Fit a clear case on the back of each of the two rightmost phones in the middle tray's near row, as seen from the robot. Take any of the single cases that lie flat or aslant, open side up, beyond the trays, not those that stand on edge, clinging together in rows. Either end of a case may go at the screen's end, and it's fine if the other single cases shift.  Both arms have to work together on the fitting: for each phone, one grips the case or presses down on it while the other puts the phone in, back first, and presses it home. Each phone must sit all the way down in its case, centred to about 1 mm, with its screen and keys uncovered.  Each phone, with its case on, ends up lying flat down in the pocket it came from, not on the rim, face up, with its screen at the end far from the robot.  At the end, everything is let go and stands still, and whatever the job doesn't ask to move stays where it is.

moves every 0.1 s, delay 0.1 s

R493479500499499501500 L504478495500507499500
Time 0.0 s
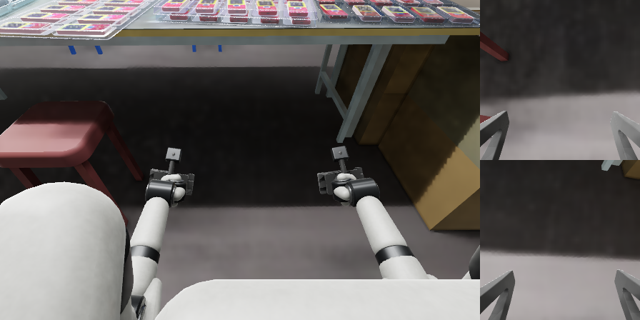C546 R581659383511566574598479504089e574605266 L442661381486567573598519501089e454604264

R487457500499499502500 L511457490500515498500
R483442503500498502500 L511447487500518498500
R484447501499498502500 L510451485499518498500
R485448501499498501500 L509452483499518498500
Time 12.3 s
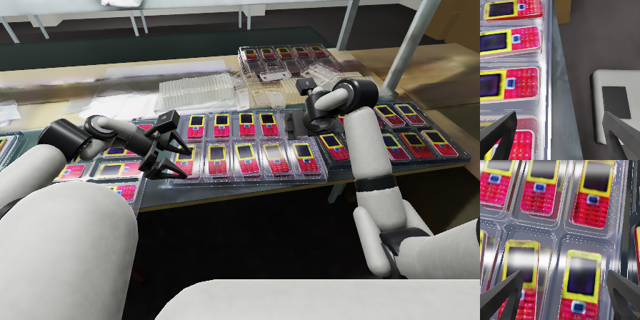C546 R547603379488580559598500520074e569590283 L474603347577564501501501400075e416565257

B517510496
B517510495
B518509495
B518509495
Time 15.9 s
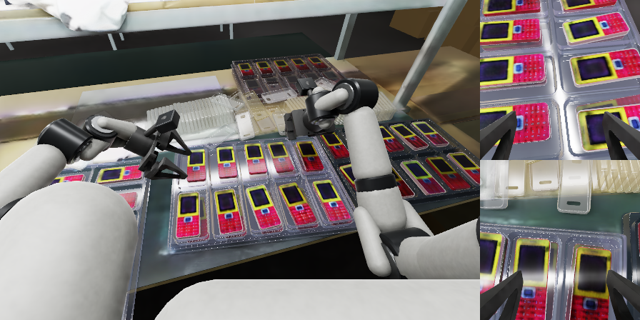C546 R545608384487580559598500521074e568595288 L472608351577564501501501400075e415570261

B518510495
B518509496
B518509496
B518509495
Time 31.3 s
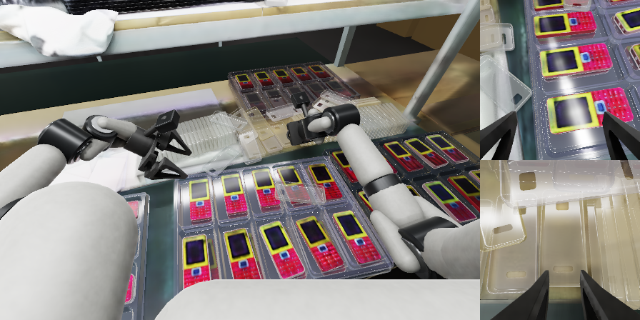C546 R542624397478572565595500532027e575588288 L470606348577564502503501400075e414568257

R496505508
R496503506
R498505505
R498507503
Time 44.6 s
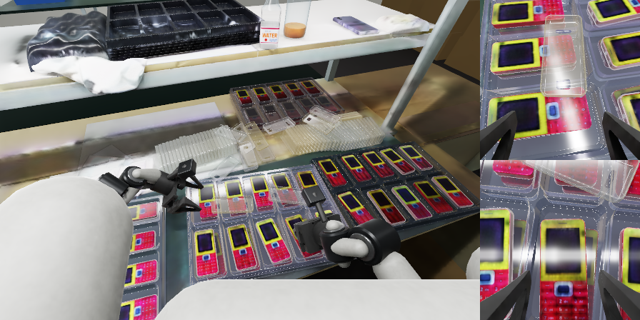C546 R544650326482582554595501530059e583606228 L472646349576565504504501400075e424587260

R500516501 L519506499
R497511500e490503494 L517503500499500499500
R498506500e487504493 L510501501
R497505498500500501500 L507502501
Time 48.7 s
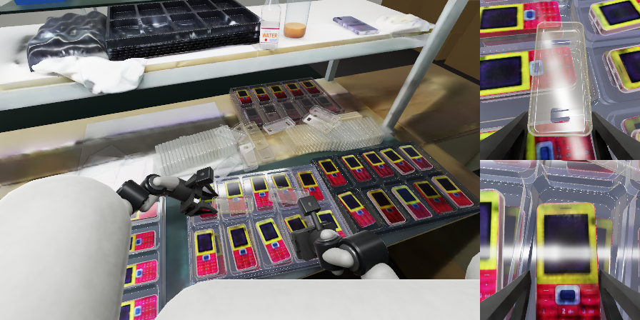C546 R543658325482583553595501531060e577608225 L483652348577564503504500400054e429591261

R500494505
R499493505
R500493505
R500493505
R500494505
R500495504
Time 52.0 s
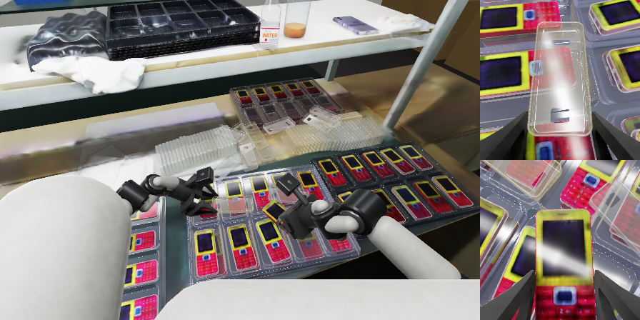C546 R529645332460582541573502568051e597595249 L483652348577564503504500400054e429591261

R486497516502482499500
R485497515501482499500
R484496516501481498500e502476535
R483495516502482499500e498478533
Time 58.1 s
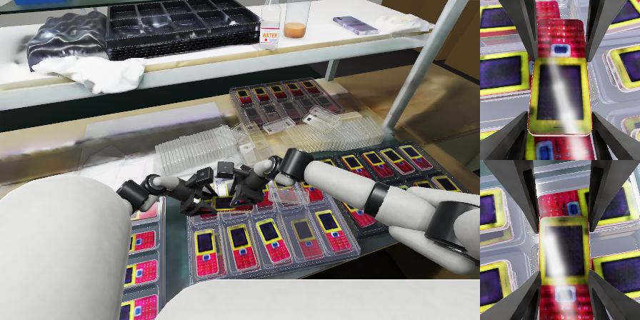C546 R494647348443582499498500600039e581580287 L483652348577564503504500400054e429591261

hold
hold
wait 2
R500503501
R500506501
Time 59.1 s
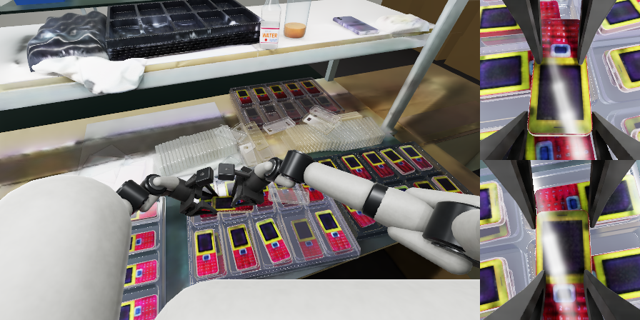C546 R494650348443582498498501600033e581581287 L483652348577564503504500400054e429591261

R504508498
R505509498499502498500
R505507500
R504505501
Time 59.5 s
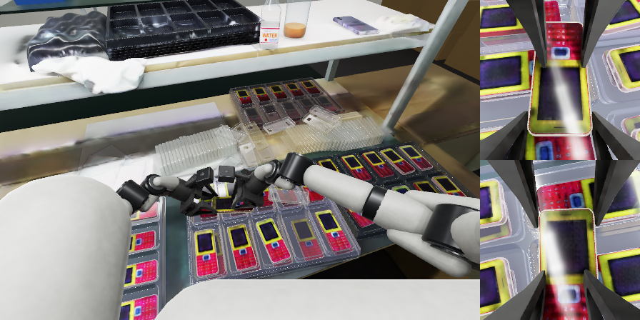C546 R495651347443582498499502600033e581582287 L483652348577564503504500400054e429591261

R500499503501500500500
R496494505502500501500
R498493504
R499492502
R500493502501500500536
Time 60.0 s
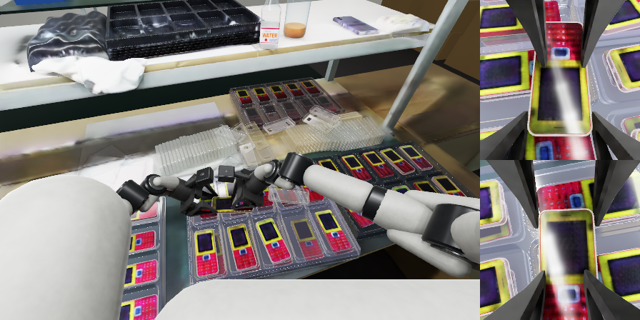C546 R494650347443582498499501600033e581582287 L483652348577564503504500400054e429591261

R502498502501500500536
R502501501500501500522
hold
hold
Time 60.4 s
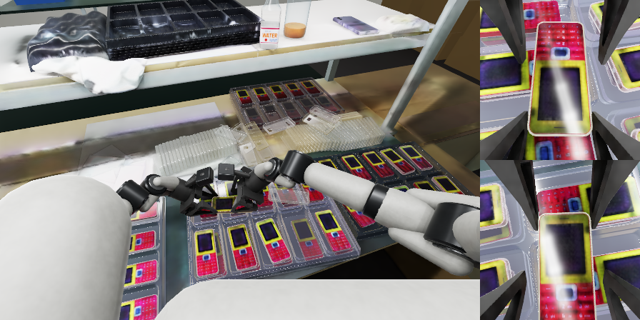C546 R494649348443582499498501600068e581581287 L483652348577564503504500400054e429591261

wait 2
R500502501
R500505502
R500506501
R499506500
R498506500
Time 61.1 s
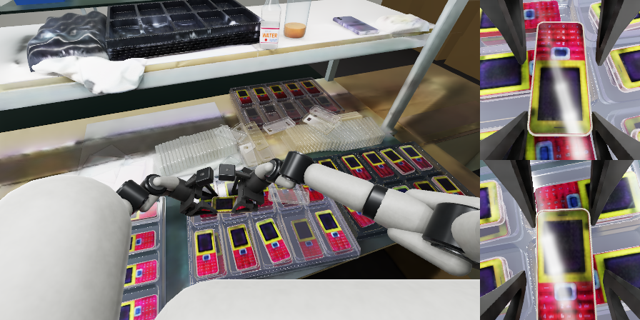C546 R495650348443582498499501600068e581581287 L483652348577564503504500400054e429591261

R499505501
R499502501
hold
hold
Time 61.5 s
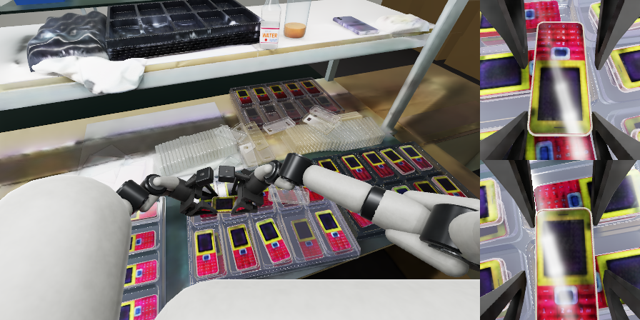C546 R494652348443582498499502600068e580582287 L483652348577564503504500400054e429591261

hold
R499502500
R500503499
R500503499
hold
R501501501500500500494 L500499500500500500520
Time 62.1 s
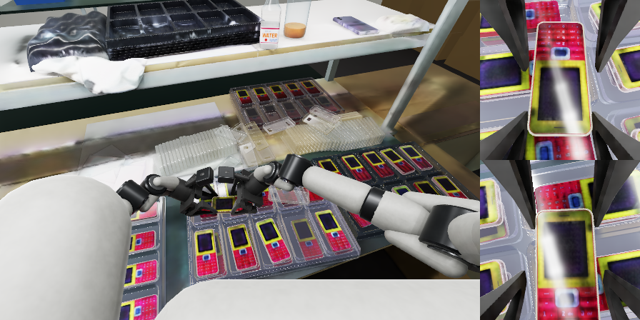C546 R494652348442582498499501600068e580582287 L483652348577564503504500400054e429591261

R500500501500500500494 L500499500500500500520
R500500500499500500488 L500499500500500500514
R500500500500500500488
R500500500500500500488
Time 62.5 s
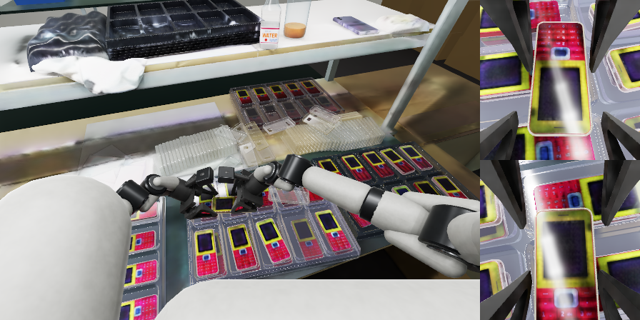C546 R494652348442582498499501600056e580582287 L483652348577564503504500400073e429591261

R501500500500500500488
R501500500500500500494
R501500500500500500494
R508490499500501500494
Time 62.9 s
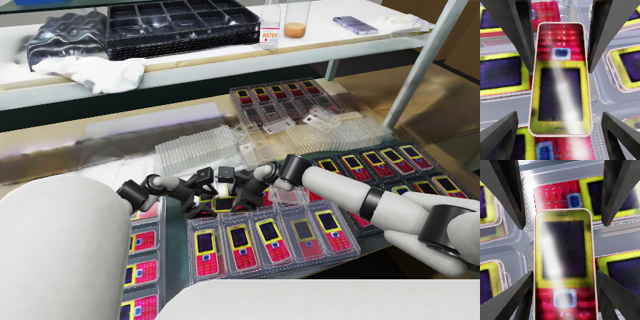C546 R494652348442582498499501600054e580582287 L483652348577564503504501400073e429591261

R516481499500502500504
R523483496500510500500
R527490495501517499500
R526498490500519499500
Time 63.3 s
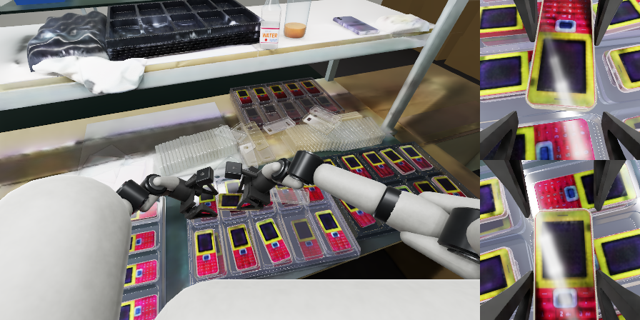C546 R500647348442582505508500600054e586581284 L483652348577564503504501400073e429591261

R526503485499519500500
R524502486499519500500
R524501487500519500500
R523501486500519500500
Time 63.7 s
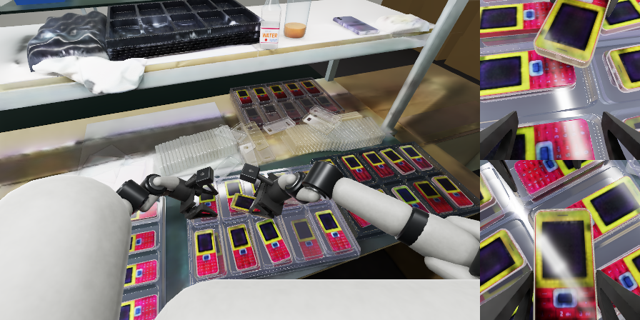C546 R510647343446582520535500594054e593585273 L483652348577564503504501400073e429591261

R523502485499519500500
R522502485499519500500
R522501485499519500500
R521501484499518500500
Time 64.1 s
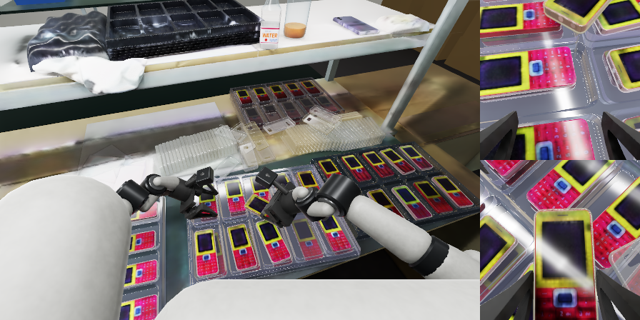C546 R520647339454582535560499580054e595592261 L483652348577564503504501400073e429591261

R521501484499518500500
R520501484499519501500
R520501485499519501500
R518500485499519501500
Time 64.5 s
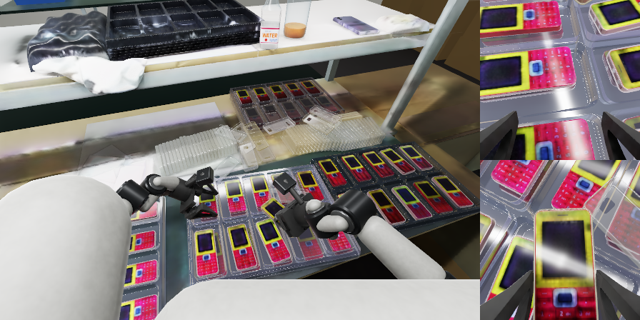C546 R530648335466582546580499560054e592599247 L483652348577564503504501400073e429591261

R518499485499519501500
R518499486500519501500
R518499486500519501500
R515505488500515501500e464512468
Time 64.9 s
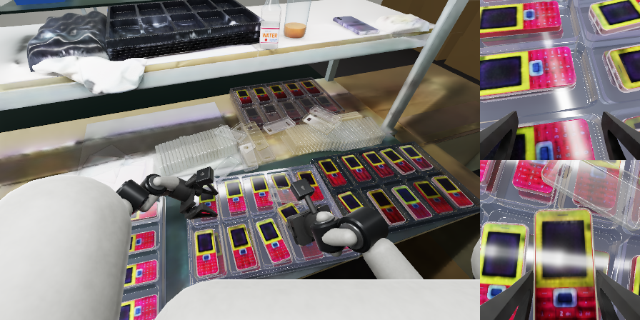C546 R539648330481582554593498536054e583606234 L483652348577564503504501400073e429591261

R510509492500511502500e467509475
R503509493499507503500
R499507497500503502500
R499507501
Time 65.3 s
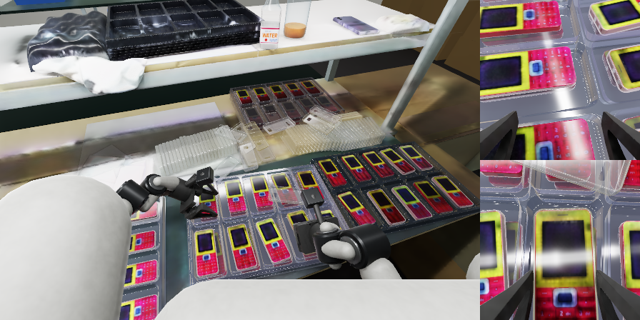C546 R543652326488582556597499523054e573609225 L483652348577564503504501400073e429591261

R500508500e490502496
R499506500e488502496
R496502500
R496502500
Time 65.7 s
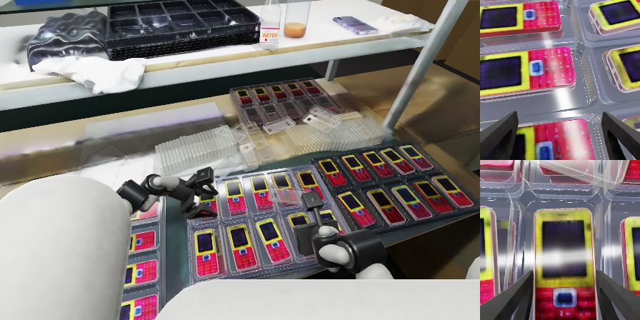C546 R544655326489582556598499522054e571610223 L483652348577564503504501400073e429591261

R496504500
R496506499
R497503500
R497502499e494501500
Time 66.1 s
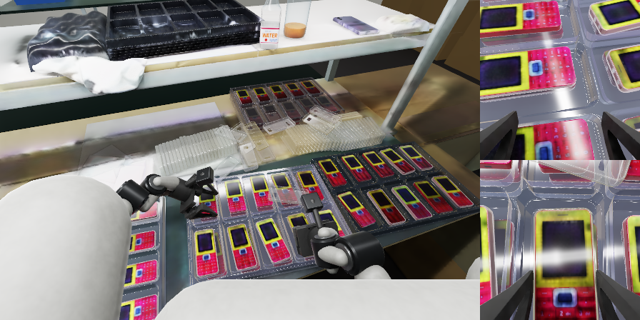C546 R544656327489581557598499521054e570610223 L483652348577564503504501400073e429591261

R497502498e494501500
R497502498
R497502498
R497502498
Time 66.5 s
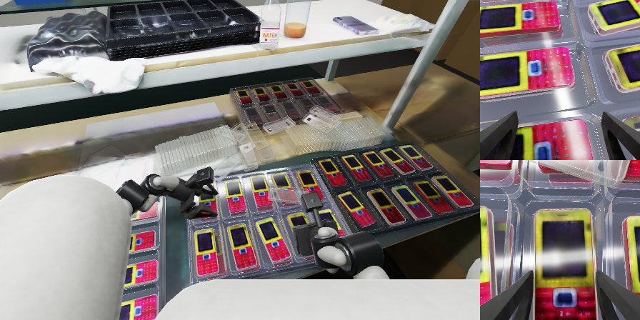C546 R544656327489581557598499521054e569610222 L483652348577564503504501400073e429591261

R497502498
R497501498
R497501498498499501514
R497501498498499501510
R499499500500500500505
R502497502
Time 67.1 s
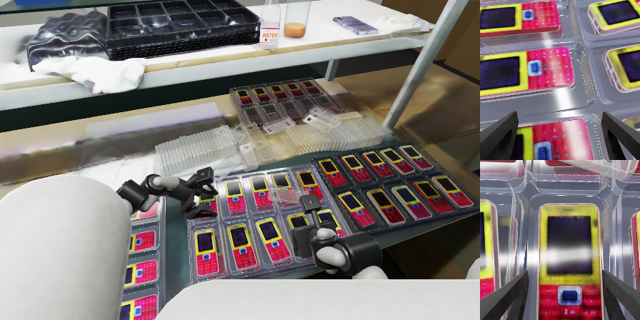C546 R543658326487582555597500522063e569610222 L483652348577564503504501400073e429590261

R501497502
R501498501
R501484502 L500488499
R502471503501501499500 L500477499
R510467506503501499500 L513479504500503500500
R520473508 L524488511499504500500
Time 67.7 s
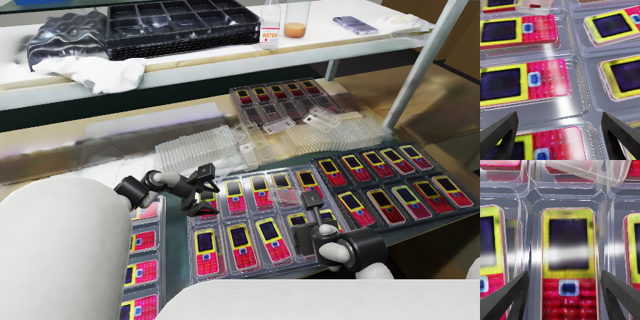C546 R543652326486582555598502522063e570609223 L484647348577564503503501400073e428589261

R526483507502500496500 L524493510500504500500
R523488505 L527492510500504499500
R531494505 L528495512500504500500
R535496507e512493499 L528496511500504500500
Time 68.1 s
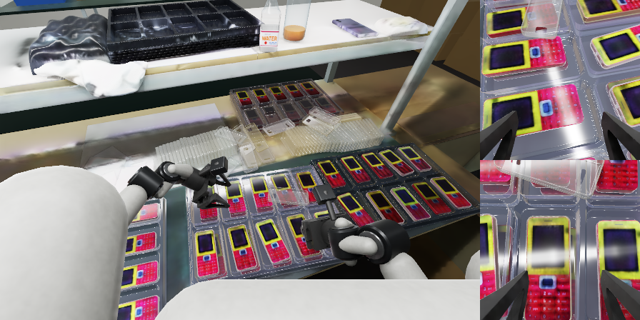C546 R553649331487582556598500521063e583606229 L494647355577564500499501400073e433591270

R520499503499499501500e504496498 L530495511500505500500
R517500502 L527497512499505501500
R519500502 L527496511499504500500
R509500500 L517496507
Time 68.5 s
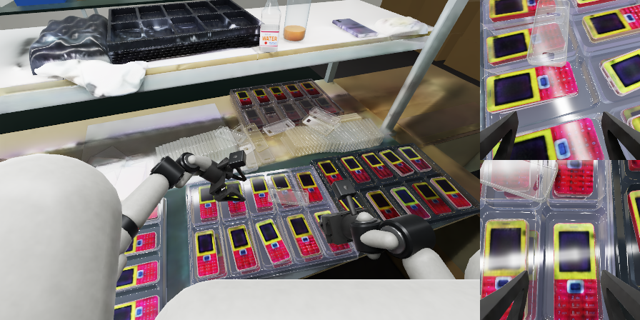C546 R563648333488582557598499521063e587605229 L506645360577564495493500400073e440591277

R503504498 L512499505500502500500
R500505499e494501497 L511502504
R501506499e494501497 L514500503500503500500
R501504499 L513498503500503500500
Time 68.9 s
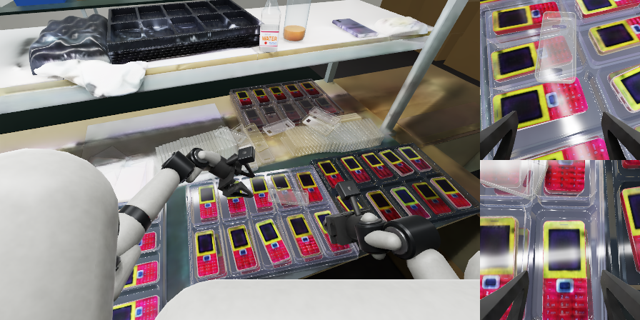C546 R565649333489582556598499521063e587604228 L511645362577564493491500400073e444591281

R500503499 L509499503
R500502499 L507500502500502500500
L505503501
L503506500
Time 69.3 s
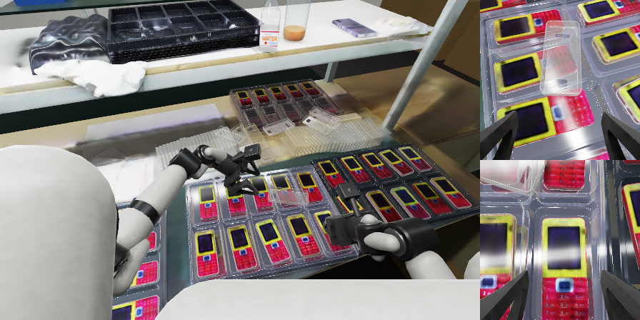C546 R566650333488582556598499521063e586605228 L515645364577564492490500401073e447591283

L503507499
L503506500501502500500
L502503500
hold
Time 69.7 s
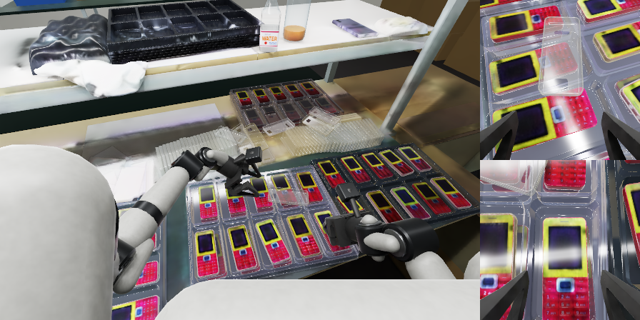C546 R565650333488582556598500521063e586605228 L516647363577564491489500401073e448591284

hold
hold
R500508503 L508504499
R499516505 L516508497
